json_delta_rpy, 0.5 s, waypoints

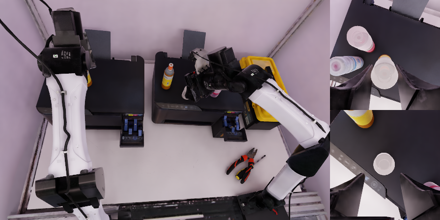R 416 -67 240, 56 32 -76, 50 -87 0, 62. L 500 321 332, 78 14 -61, 20 -98 3, 37. Camera 36 211 821, 46 -22 -86, -20 -97 15

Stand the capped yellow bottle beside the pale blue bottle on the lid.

{"right": {"position": {"x": -0.2, "y": -0.1, "z": -0.2}, "rotation": {"roll": 0.0, "pitch": 0.1, "yaw": 0.0}}, "left": {"position": {"x": 7.4, "y": -2.0, "z": -23.9}, "rotation": {"roll": 0.4, "pitch": 2.9, "yaw": 0.0}, "grip": 0.00}}
